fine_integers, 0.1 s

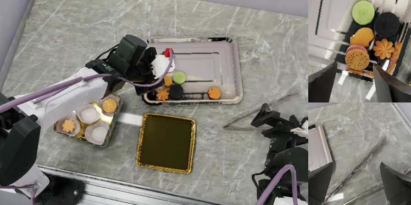R 340 -322 118, 97 -18 -18, -20 -98 -9, 83. L 398 65 61, 37 -57 -74, -89 -44 -10, 64. Camera 146 4 767, 23 5 -97, 20 -98 -1
33952,-32247,11770,23385,-3263,19747,8260,39845,6500,6077,22513,-14555,9478,6445

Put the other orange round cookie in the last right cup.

33961,-32245,11790,23379,-3265,19755,8260,39780,6544,5462,22486,-14370,9228,6412
